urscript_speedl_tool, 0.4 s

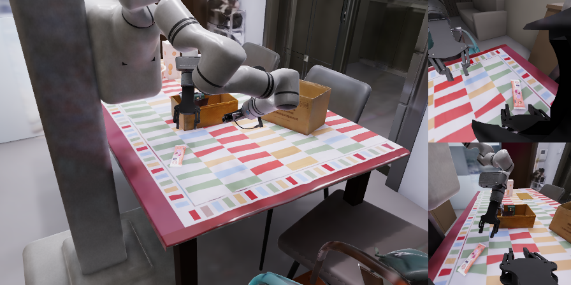R 58 482 998, -35 57 75, 91 0 42, 30. L -90 542 1072, -3 77 -64, -100 0 5, 53. Camera 622, 0 49 87, 100 -1 0

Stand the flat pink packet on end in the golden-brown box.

speedl(in_tool([0.000, 0.000, 0.000, 0.00, 0.00, 0.00]), a=5) # right
rq_move(134) # right
speedl(in_tool([-0.001, 0.000, 0.005, -0.01, 0.00, 0.00]), a=5) # left
rq_move(41) # left
